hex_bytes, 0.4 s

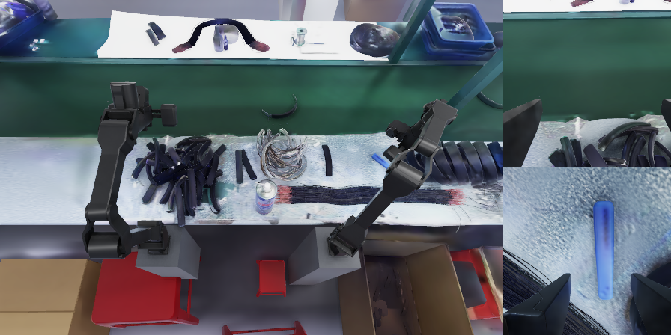R 539 865 501, -7 100 3, 76 4 65, 43. L -298 684 547, 0 63 78, 100 1 0, 86. Camera 963, 1 89 45, 100 -2 0

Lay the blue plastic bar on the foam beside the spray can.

79885A7FC82E81D78B7D1800800800800800800000
